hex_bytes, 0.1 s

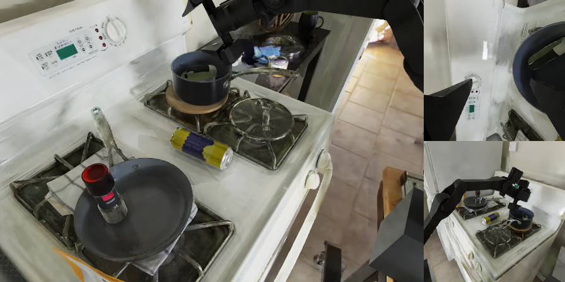R -35 281 651, -69 52 50, 49 85 -20, 86. Camera 508, 1 71 70, 100 -2 0

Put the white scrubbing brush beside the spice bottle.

7DF7F28398587B77CD00C
